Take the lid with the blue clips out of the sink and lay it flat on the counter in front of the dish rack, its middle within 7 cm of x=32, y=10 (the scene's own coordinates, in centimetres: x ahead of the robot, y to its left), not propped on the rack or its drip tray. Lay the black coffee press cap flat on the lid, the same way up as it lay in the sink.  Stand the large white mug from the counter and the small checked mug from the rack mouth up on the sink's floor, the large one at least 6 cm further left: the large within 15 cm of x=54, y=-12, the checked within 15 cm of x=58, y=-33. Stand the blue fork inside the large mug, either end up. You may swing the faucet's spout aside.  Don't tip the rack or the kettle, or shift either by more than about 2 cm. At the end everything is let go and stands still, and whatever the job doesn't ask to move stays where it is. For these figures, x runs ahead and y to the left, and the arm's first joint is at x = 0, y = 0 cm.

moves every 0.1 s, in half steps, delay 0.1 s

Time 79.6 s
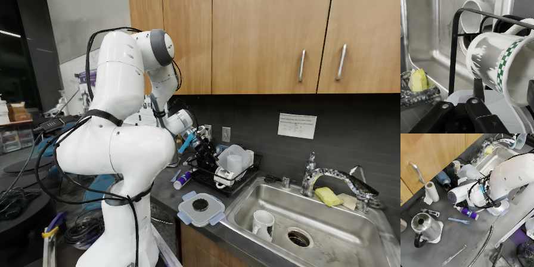C513 R519588447564561453450579535045e452467392

R504500502
hold
R500498496
R500496496
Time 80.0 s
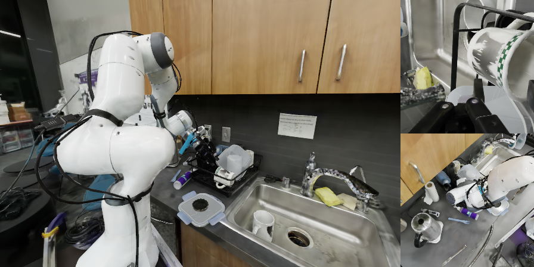C513 R519589447565560453451580535045e451468393

R500498496
R500498496
R498498498
hold
R498498498
hold
R510510485500496502500
R521524474500492502500
R532536468500492502500
R536546464502494504500
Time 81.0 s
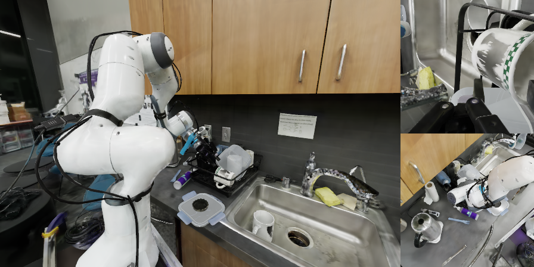C513 R522589446566558453452581533045e452468393

R532544471504496504500
R526540481506498503500
R517532492506498503500
R508526497506498503500
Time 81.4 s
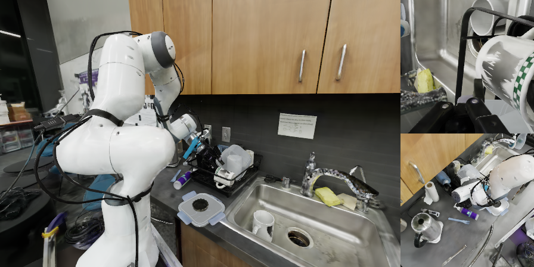C513 R526593441566558453451581532045e453468393

R504522500506498503500
R504522502
R504520502506498503460
R504520502504498502460
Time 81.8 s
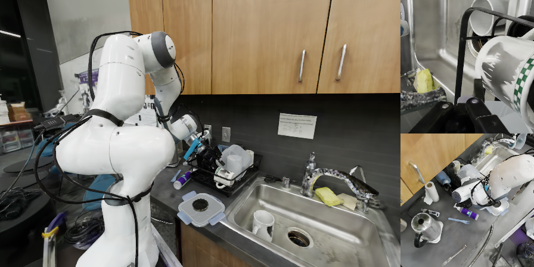C513 R526593441567559454451581532041e453468393

R504518500504500502460
R502512500502500502468
R502506500500500500477
R500504500500500500484
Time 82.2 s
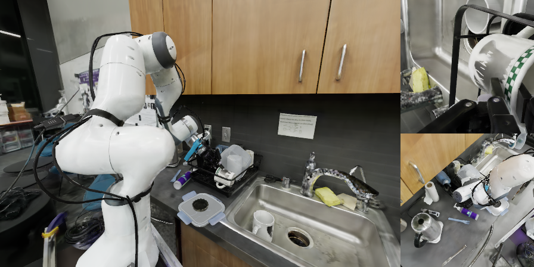C513 R527595441567560455450580533016e454468393

R496506500500502502485
R496506500500502502485
R496506500
R496506500
R496506500
R496504500
R491500493508506499490
R485496488515512496490
R480490484525516491490
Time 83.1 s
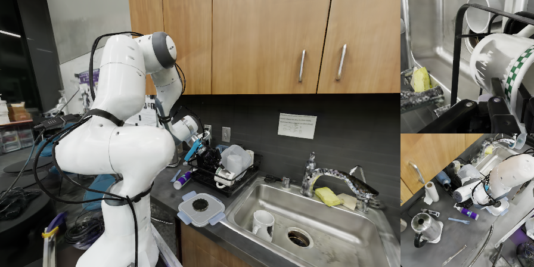C513 R527595441567560455452580536015e454468393

R474486479531520490490
R472482479535520490490
R472480481537520490490
R470480484540520489490
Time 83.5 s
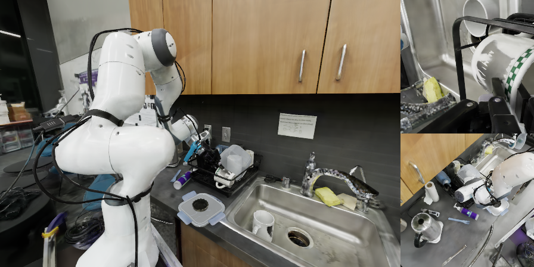C513 R527594438566561457463577552014e454466390

R467480488540520489490
R466478494542520489490
R468478498542518487490
R470472502542518489490
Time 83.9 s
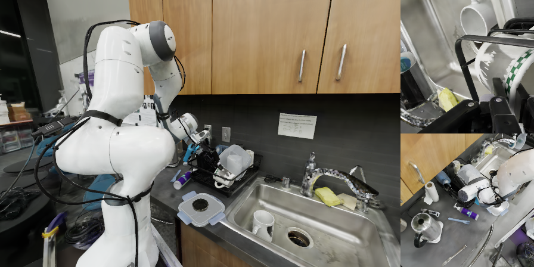C513 R525592435566563459477569568012e454462385

R473466507540516489490
R475440511531510492490
R478416514523504495490
R482394516516500498493
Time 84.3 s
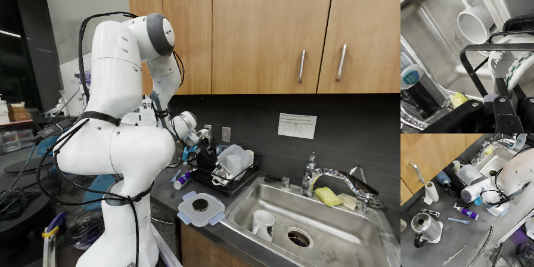C513 R523589435566566463486559579007e455459380

R492376503508498499493
R497368490502500498493
R498368482
R498398482494496499493
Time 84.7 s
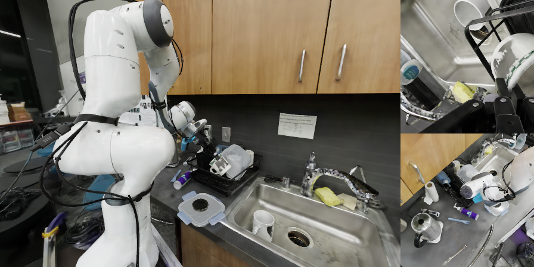C513 R522577438566567466487554583007e455455372

R496430481494496499493
R494454481492496499493
R496468483492496499493
R496470485490496497493
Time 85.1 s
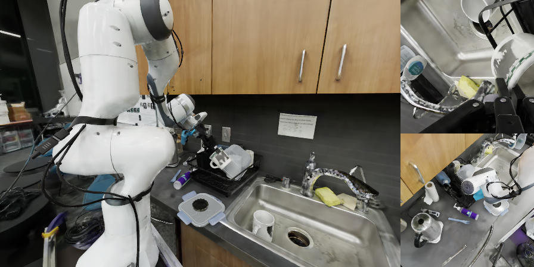C513 R522571437565568467487553584007e456453366

R497468488492496497493
R499470492494496497493
R501476494
R503486494
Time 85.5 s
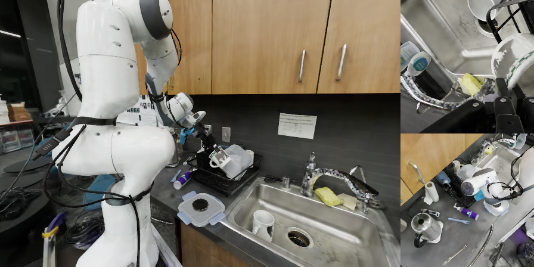C513 R521567436567566466486556581007e456452364

R503496494
hold
R500504500
R500504504
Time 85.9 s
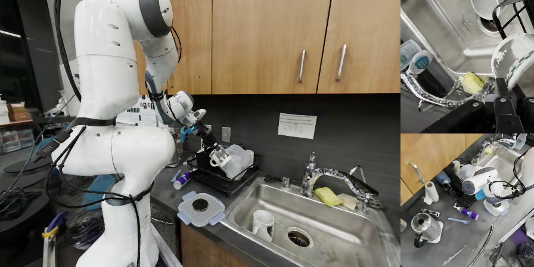C513 R522566435567566466485557581007e456452362

R500502504
R502502504
R502502504
R502502504
R502502504
R502502504
R502502504
R518500484504510502493
R535498462506520503493
R551496442510528503493
R559492426511534505493
